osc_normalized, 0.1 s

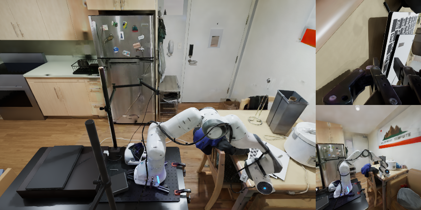R 1 -728 31, 68 -50 -53, 43 -31 85, 31. Camera -669 11 1017, 84 -3 -54, -3 -100 0

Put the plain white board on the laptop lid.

[0.020, -0.016, 0.000, 0.000, 0.000, 0.000, 0.29]
